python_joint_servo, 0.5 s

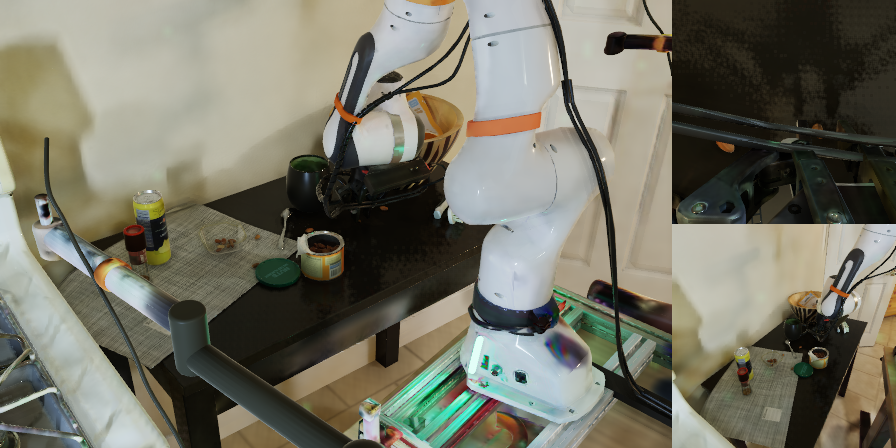R joints -21 22 1 -143 11 179 -15, 481 -188 27, 21 -7 -97, 27 96 -1, 26. Camera -450 852 845, 59 -61 -52, -72 -69 0
arm.servo_j([-0.359, 0.388, 0.016, -2.499, 0.190, 3.126, -0.267])
arm.gripper.move(0.026)

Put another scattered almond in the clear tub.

arm.servo_j([-0.406, 0.444, 0.058, -2.463, 0.195, 3.163, -0.289])
